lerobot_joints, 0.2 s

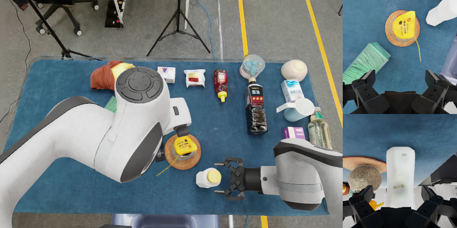R joints -12 10 -6 -156 66 115 -32, 315 -171 90, 1 86 -51, -100 0 -1, 85. L joints -5 -16 -21 -140 -7 124 5, 398 48 273, -1 0 -100, -94 -33 1, 85. Camera 258 -5 857, 36 2 -93, 7 -100 1
{"right_j1.pos": -12.3, "right_j2.pos": 10.1, "right_j3.pos": -5.8, "right_j4.pos": -156.3, "right_j5.pos": 66.3, "right_j6.pos": 114.6, "right_j7.pos": -31.9, "right_grip.pos": 100, "left_j1.pos": -5.2, "left_j2.pos": -16.4, "left_j3.pos": -21.0, "left_j4.pos": -139.7, "left_j5.pos": -7.2, "left_j6.pos": 123.9, "left_j7.pos": 4.6, "left_grip.pos": 100}

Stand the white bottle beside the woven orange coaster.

{"right_j1.pos": -15.6, "right_j2.pos": 3.8, "right_j3.pos": -9.6, "right_j4.pos": -156.2, "right_j5.pos": 57.1, "right_j6.pos": 109.4, "right_j7.pos": -26.1, "right_grip.pos": 100, "left_j1.pos": -5.2, "left_j2.pos": -16.4, "left_j3.pos": -21.0, "left_j4.pos": -139.7, "left_j5.pos": -7.2, "left_j6.pos": 123.9, "left_j7.pos": 4.6, "left_grip.pos": 100}
